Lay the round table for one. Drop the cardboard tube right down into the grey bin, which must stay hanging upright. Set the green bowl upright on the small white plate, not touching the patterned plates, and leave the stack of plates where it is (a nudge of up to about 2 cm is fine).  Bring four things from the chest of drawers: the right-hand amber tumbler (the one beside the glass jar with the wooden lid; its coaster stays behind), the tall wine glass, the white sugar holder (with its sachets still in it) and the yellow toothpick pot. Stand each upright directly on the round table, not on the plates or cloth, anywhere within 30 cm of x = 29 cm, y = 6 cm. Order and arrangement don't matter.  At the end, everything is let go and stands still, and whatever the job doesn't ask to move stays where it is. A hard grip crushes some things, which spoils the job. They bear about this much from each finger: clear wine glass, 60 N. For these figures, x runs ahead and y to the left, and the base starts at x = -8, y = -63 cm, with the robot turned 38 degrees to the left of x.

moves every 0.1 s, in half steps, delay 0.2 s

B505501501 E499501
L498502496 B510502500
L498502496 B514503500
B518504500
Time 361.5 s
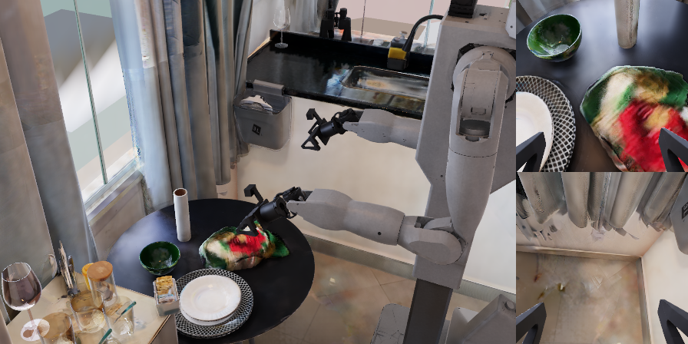C535 R545795731431562536537488592089e680765665 L485796602426563523540515590089e627765550 E500551

B519505500
B520505500
B520505500
B520505500
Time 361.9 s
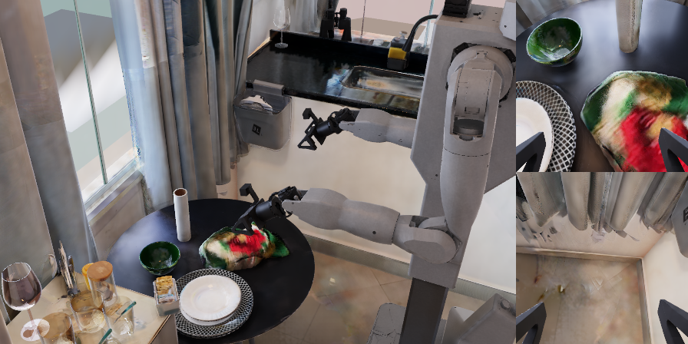C535 R541795732431562536537488592089e677765666 L481796603426563523540515590089e623765551 E500551

B520505500
B520506500
B520506500
B520506500
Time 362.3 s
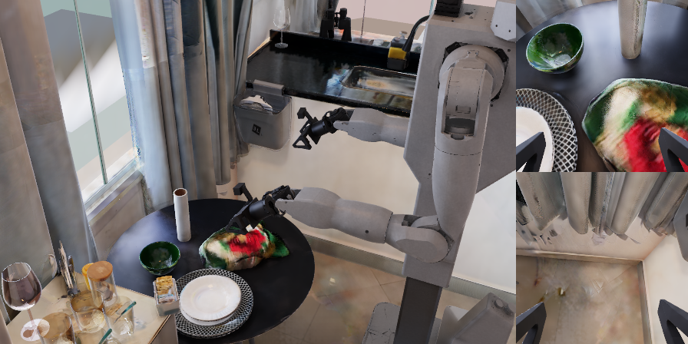C535 R536795733431562536537488592089e672765667 L477796603426563523540515590089e619765552 E500551

B520505500
B520505500
B520505500
B520505500
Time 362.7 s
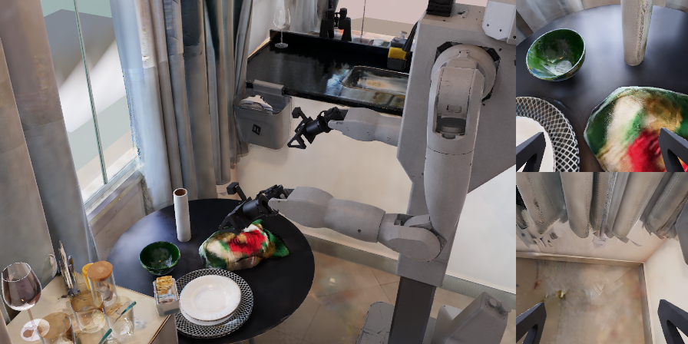C535 R531795734431562536537488592089e667765668 L472796604426563523540515590089e614765553 E500551

B520505500
B520505500
B520505500
B520505500
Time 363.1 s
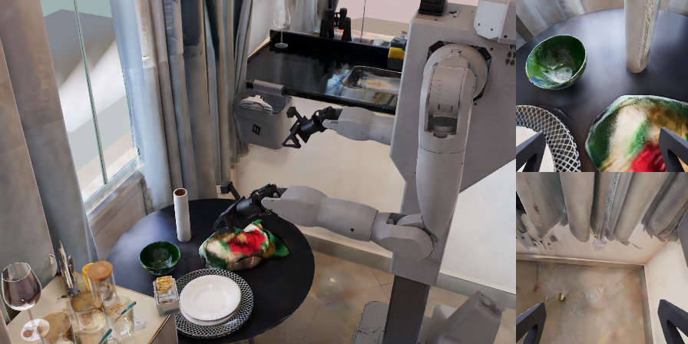C535 R526795735431562536537488592089e662765669 L466796606426563523540515590089e608765554 E500551

B520505500
B520505500
B520505500
B520505500
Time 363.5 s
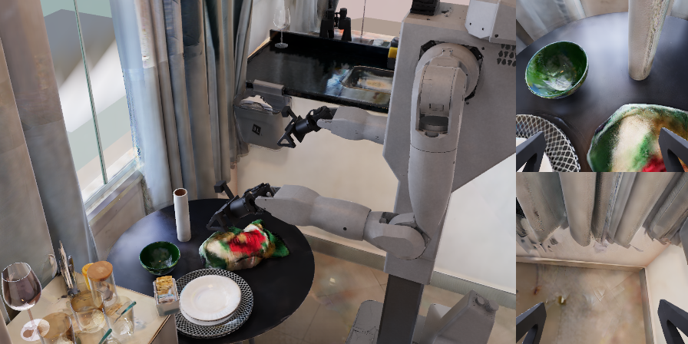C535 R521795736431562536537488592089e657765670 L462796607426563523540515590089e604765555 E500551

B520505500
B520506500
B519506500
B519506500
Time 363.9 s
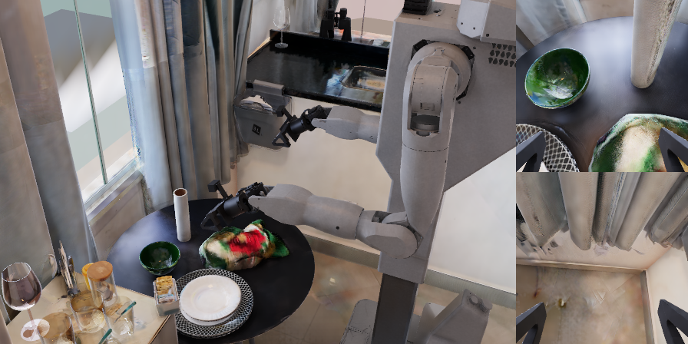C535 R516795737431562536537488592089e652765671 L456796608426563523540515590089e598765556 E500551

B520505500
B520505500
B520505500
B520505500
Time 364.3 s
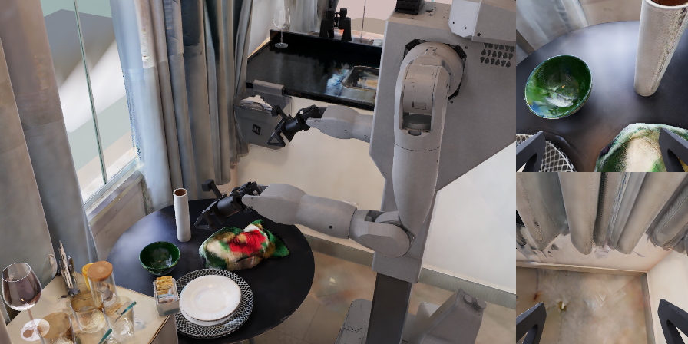C535 R511795738431562536537488592089e647765672 L452796608426563523540515590089e594765557 E500551

B520505500
B520505500
B520505500
B515504500
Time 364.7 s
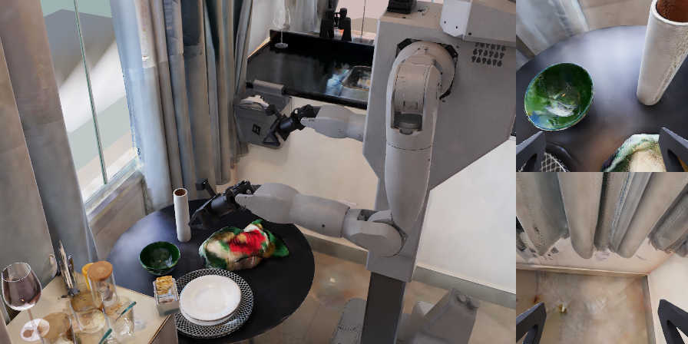C535 R506795739431562536537488592089e643765673 L447796610426563523540515590089e589765558 E500551

B510503500
B506502500
hold
hold
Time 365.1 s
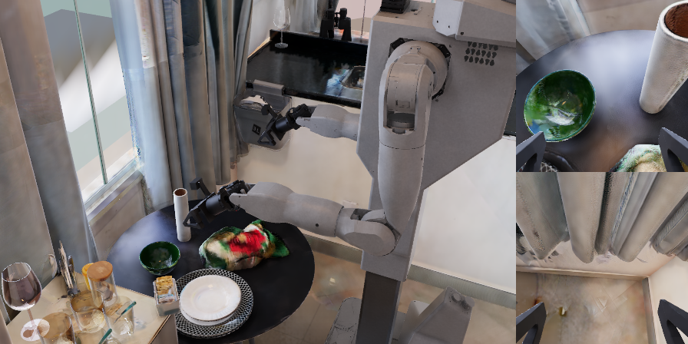C535 R503795739431562536537488592089e639765674 L443796610426563523540515590089e585765559 E500551

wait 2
L489510481504500494495
L476518462508498490495
L453530431514496483485
L438536407517494479489
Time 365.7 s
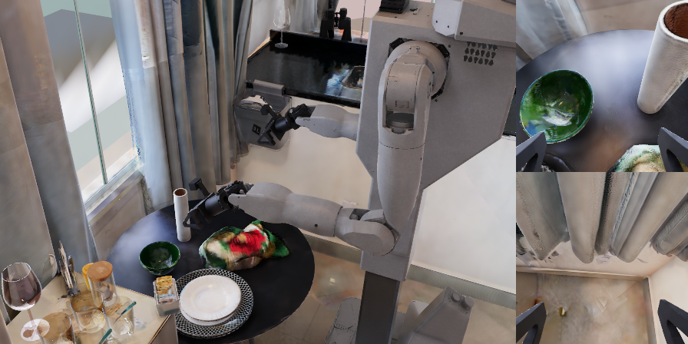C535 R502795740431562536537488592089e638765674 L442799609428565526541509591085e582764558 E500551

L430540398521494473481
L427542392521494473488
L429538402520494476482
L433536405516494477490
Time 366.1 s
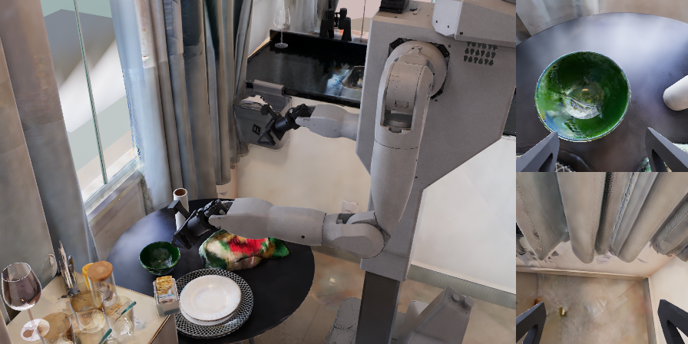C535 R502795740431562536537488592089e638765674 L432806593438572532539492592064e572763554 E500551

L449526431514496483489
L461518447509496487500
L479504472506498493500
L492500493e487492486
